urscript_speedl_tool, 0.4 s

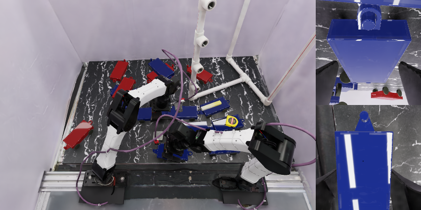R 9 899 303, -64 76 6, 10 0 100, 71. L -71 895 518, -16 99 1, 6 2 -100, 92. Camera 939, -4 84 53, 100 5 0

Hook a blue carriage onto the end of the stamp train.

speedl(in_tool([0.052, 0.013, -0.091, -0.02, 0.15, -0.13]), a=5) # right
rq_move(93) # right
speedl(in_tool([-0.038, -0.032, -0.117, 0.10, 0.21, -0.22]), a=5) # left
rq_move(0) # left
